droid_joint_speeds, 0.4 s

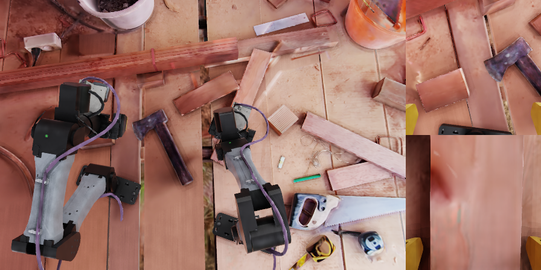R joints 31 92 41 -11 14 30, 308 -88 17, 51 2 -86, -3 -100 -4, 86. L joints 9 50 65 -80 1 1, 168 255 217, 41 5 -91, 14 -99 0, 93. Camera 32 -79 1097, 20 7 -98, 32 -95 0

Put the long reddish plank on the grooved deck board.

[0.00, 0.01, 0.01, -0.02, -0.01, 0.01, 0.08, 0.00, 0.00, 0.00, 0.00, 0.00, 0.00, 0.00]
